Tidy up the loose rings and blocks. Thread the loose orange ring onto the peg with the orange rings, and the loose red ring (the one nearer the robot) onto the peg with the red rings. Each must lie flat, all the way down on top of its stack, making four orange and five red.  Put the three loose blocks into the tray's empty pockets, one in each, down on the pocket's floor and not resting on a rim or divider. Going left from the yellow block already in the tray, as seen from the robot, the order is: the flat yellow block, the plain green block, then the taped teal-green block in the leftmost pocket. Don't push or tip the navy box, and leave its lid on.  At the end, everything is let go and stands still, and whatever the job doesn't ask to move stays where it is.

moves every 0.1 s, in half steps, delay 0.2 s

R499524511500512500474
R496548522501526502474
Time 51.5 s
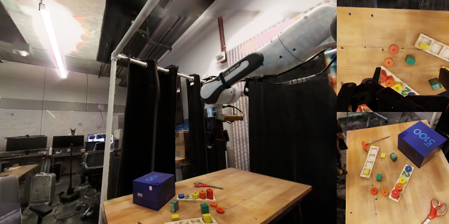C492 R561532417506600500414505450082e609454309

R494592543501542502477
R493624559499554504486
R492650569499560504495
R491660574499562504500
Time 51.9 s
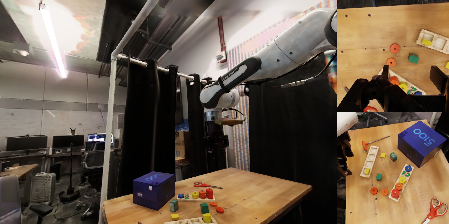C492 R560541421505600500407505464056e607454313

R489664574499562504500
R487662575499562504500
R486652571499560504500
R487644567501556504500
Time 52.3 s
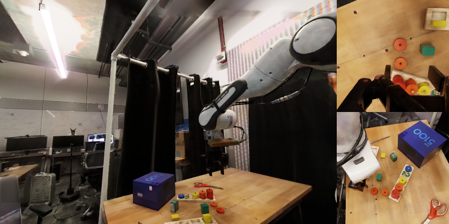C492 R559565431503600499400503494056e601456327

R488624558501550504500
R488606552501544504500
R491578540501532504500
R493558533501522504500
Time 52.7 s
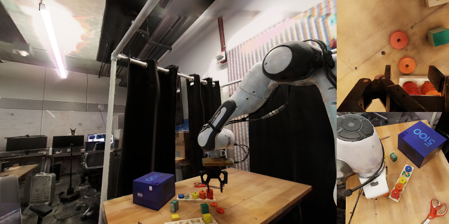C492 R558588438501600499402502522056e595460343

R497532524501512502500
R498512520501508502500
R499502517
R500496515
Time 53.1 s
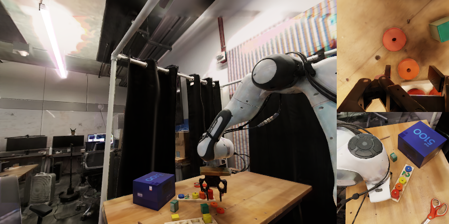C492 R557594440501600499404501527056e593462348

R500498515
R502498512
R501500510
R500502508
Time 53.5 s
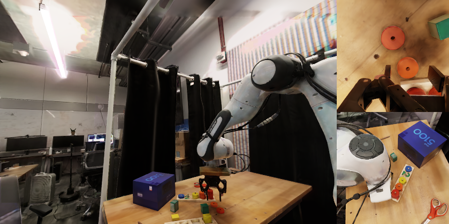C492 R557593441500600499404500528056e593462349

R499502504
hold
hold
hold
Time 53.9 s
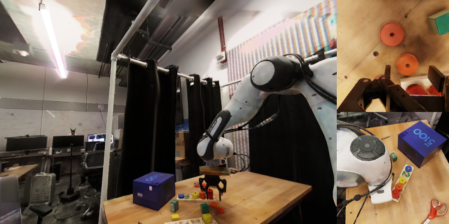C492 R557594442500600499404500529056e593463349

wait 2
R499510498
R500520500
R500528500
R498532501
R498528501
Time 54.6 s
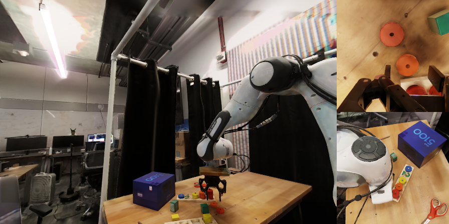C492 R557595442500600499404500529056e593463350

R500522500
R500514500
R500506500
hold
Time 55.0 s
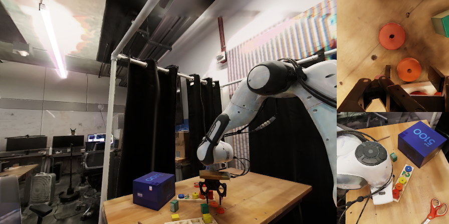C492 R557599442500600499404501529056e592464353

hold
hold
hold
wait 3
R501500498500500500460
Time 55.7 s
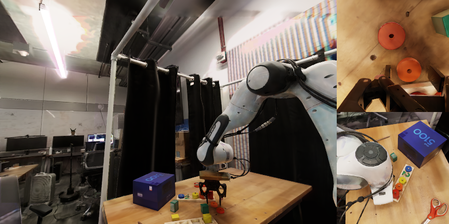C492 R557599442500600499404500529056e592465353

R501500498500500500460
R501500498500500500460
R501500498500500500460
R501500498500500500465
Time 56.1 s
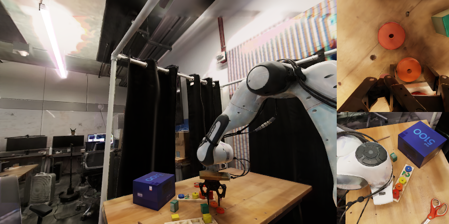C492 R557599442500600499404500529035e592465353

R501500498500500500465
R501474498500500500465
R501446498
R497398503500516500490
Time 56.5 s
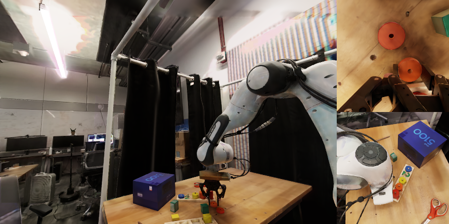C492 R557599442500600500404500529035e592464351

R493356504500530500490
R486354515498558499490
R477370521498578499490
R471416530496592499490
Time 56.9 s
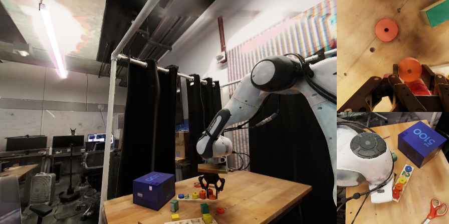C492 R556585445499600501409499542035e594462348

R469456535495596497490
R470490538493592498490
R471510542493586496490
R475522541493578496490
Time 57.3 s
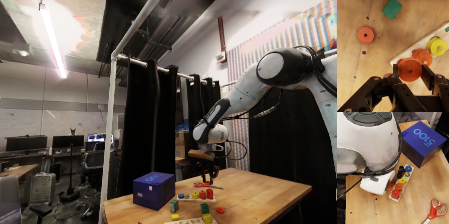C492 R552574448498600502439497579035e594461345

R477528540494572495490
R481528535494562495490
R482528530494556495490
R485528527495546497490
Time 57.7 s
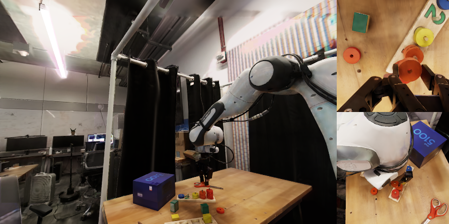C492 R549578453498600502473498596035e590464350

R486530523497538497490
R489528518497524497490
R490524516498514499490
R489514514499506498490
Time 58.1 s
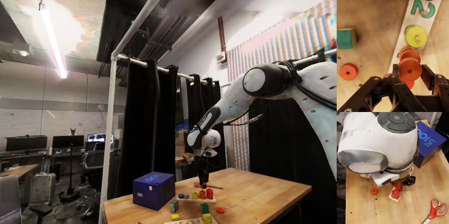C492 R548583455499600500493500600035e588466354

R491506513
R491500513
R491496513
R491496513
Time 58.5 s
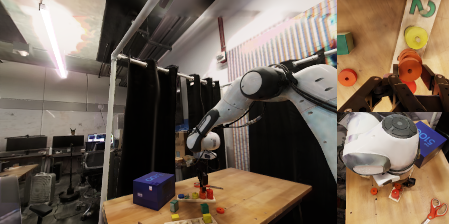C492 R548585455500600500495500600035e587467356

R493498511
R495500506
hold
hold
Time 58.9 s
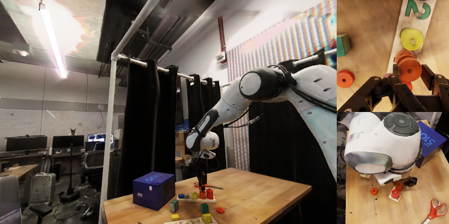C492 R546585457500600501496499600035e586468356

R503500495
R503498495
R503498495
R503498495
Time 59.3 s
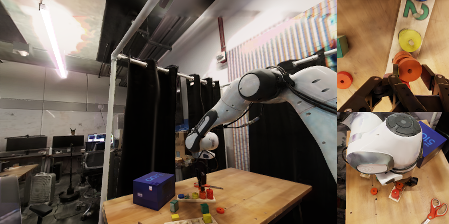C492 R546585457500600501496499600035e586468357

R501498496
R501498498
hold
hold
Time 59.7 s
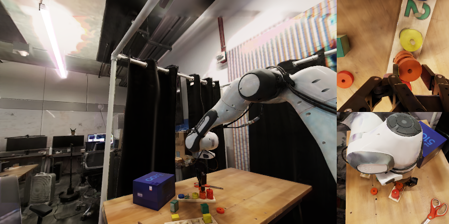C492 R547585457500600500496500600035e586468357

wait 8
R503498497
R508500498
R508502498
R506502498
R505502496
R503502497
R503502497
R503502497
R503502497
R503502497
R503502497
hold
hold
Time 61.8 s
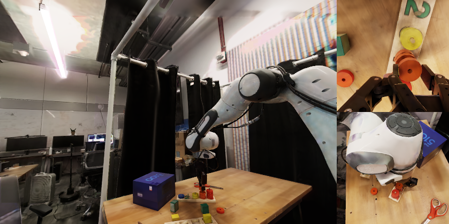C492 R547585457500600500496500600035e586468356

hold
hold
hold
hold
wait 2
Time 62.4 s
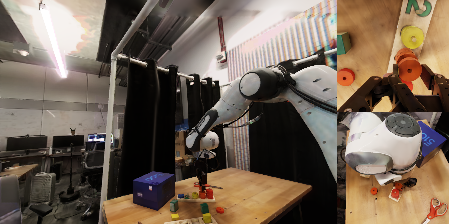C492 R548585457500600500496500600035e586468356

R496502501
R496504501
R496504501
R496504501
R494502502
R494502502
R494502502
R494502502
R497502503
R497502503
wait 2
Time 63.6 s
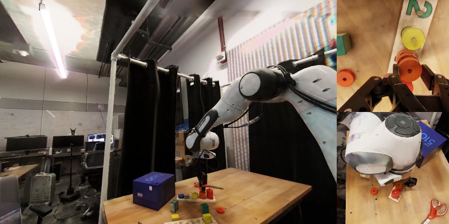C492 R547585457500600500495500600035e586468356

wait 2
R501504502
R501506502
R501510502
R501512502
R501514502
R501516502
R501512502
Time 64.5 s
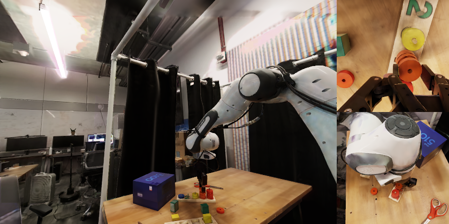C492 R547587457500600500495500600035e586468357

R501510502
R501506502
hold
hold
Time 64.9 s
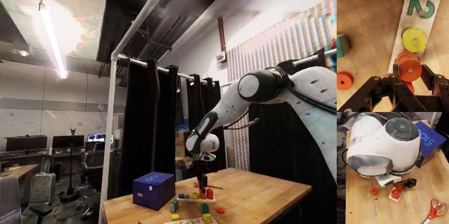C492 R547588457500600500495500600035e586468357

hold
R500502500500502500518
R500502500500502500518
R500502500500502500518
R500502500500502500512
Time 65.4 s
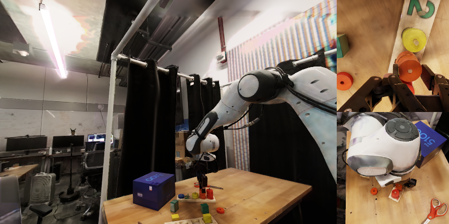C492 R547588457500600500495500600041e586469357

R504474493
R507448483
R529444437
R550446389498498501500
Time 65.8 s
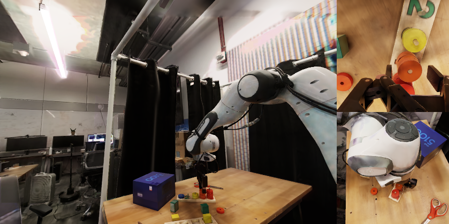C492 R547587457500600501496499600053e587467354

R568474352
R576498335
R569524356
R560542382501494498500
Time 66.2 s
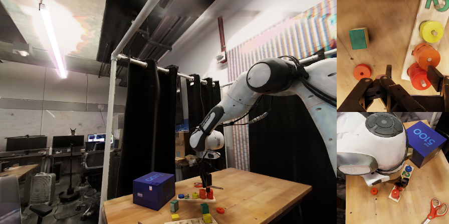C492 R553584443499600499496501600053e591462347

R541546421
R528542454
R516524478
R512508492
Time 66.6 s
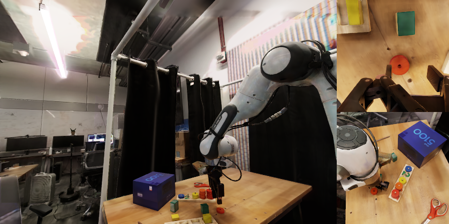C492 R559592429499600499495501600053e595459340

R508500500
R508496500
R506496500
R506496498
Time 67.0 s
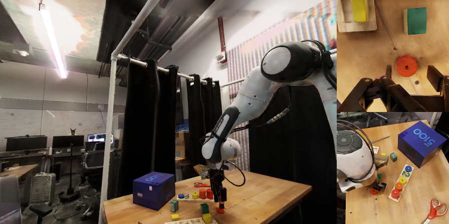C492 R560593428500600499495501600053e595459340

R501496498
R499496496
R499496496
R499496496
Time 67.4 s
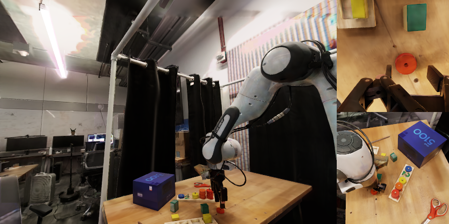C492 R560593428500600500494500600053e595459340

hold
hold
hold
hold
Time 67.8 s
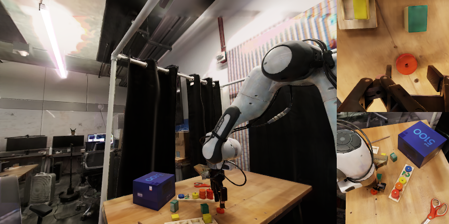C492 R560593428500600500494500600053e596458339

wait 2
R502512499
R502524501
R501532502
R499538504
R498538507
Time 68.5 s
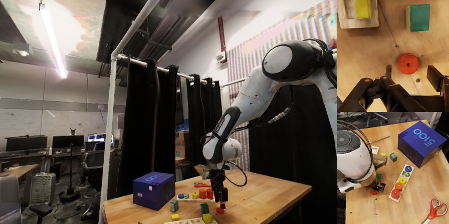C492 R561594427500600500494500600053e595458339

R498534509
R497526509
R497518509
R497514509
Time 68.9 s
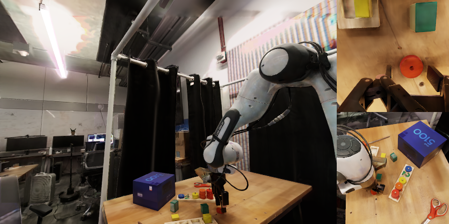C492 R561597427500600500494500600053e595459341

R497512509
R497512509
R497510509
R498508507
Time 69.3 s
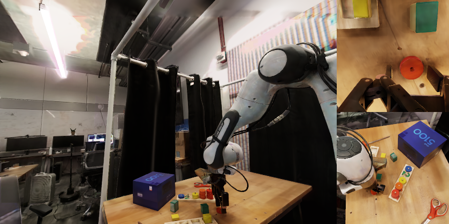C492 R561598427500600500494500600053e594459342

R498504507
R498500507
R497498505
hold
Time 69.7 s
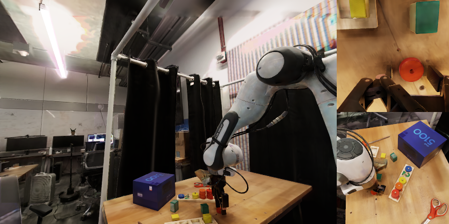C492 R561599428501600500493500600053e594460343

hold
hold
hold
hold
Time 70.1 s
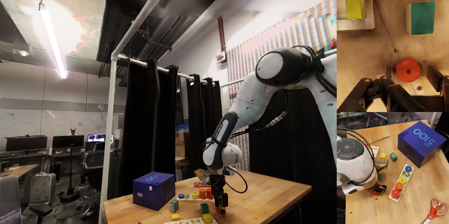C492 R560599428500600500494500600053e593460343

hold
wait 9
R499500498500502500460
R499498498500502500460
R499498498500502500460
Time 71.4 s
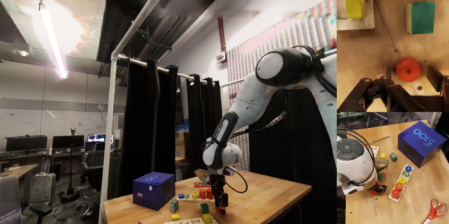C492 R560599428500600500494500600050e593460343

R499500498500502500460
R499500498500502500465
R499498498500502500466
R499478502500502500466
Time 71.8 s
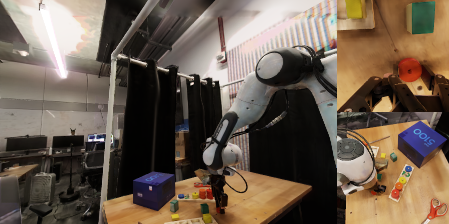C492 R560599428500600500494500600035e593460343

R498456509
R494428535
R491410561
R489410583
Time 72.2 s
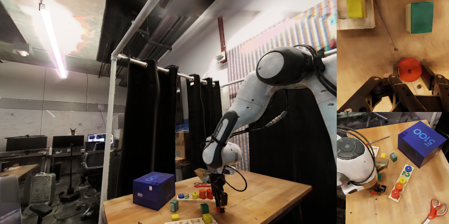C492 R560594430500600499494501600035e594460342

R488420593
R490438593
R488456591500500500490
R489478587
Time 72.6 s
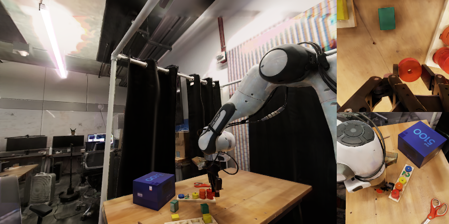C492 R559581441500600500496500600035e594460343

R490492584
R490510572
R493524561
R496530543
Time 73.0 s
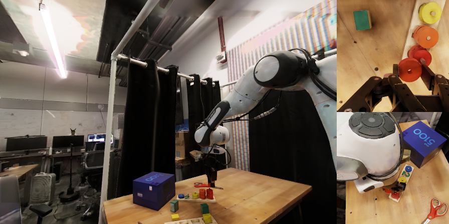C492 R557578450499600501497499600035e593462347

R497530530
R498520521
R499512519
R499504519
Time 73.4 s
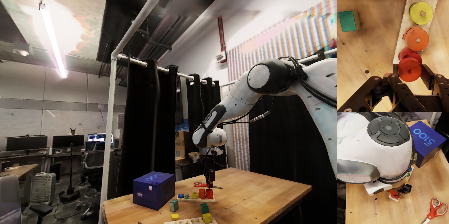C492 R557582453500600499497501600035e591464351

R499502517
R499502517
R499504517
R500504515
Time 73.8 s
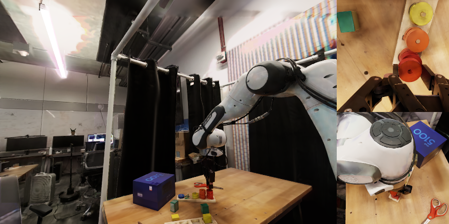C492 R557582454500600499497501600035e591464352

R502504512
R500504506
R497502503
R496500501
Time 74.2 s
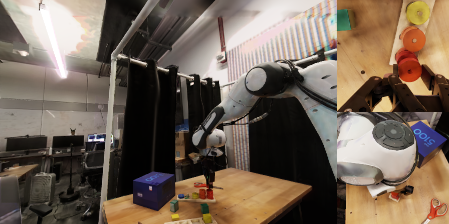C492 R557582455500600499496501600035e590465353

R496498499
hold
hold
hold
